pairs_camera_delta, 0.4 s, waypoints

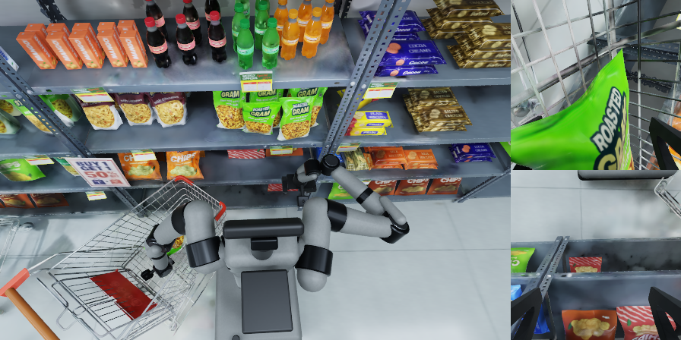R 175 89 1169, -3 50 86, -100 2 -5, 89. L -488 423 1379, -52 -13 84, -47 -78 -41, 90. Camera 1043, 1 -49 -87

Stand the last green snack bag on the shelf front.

L: position x=-9 y=-9 z=+8 rotation rx=+1.8 ry=-1.5 rz=+0.3 grip=+1
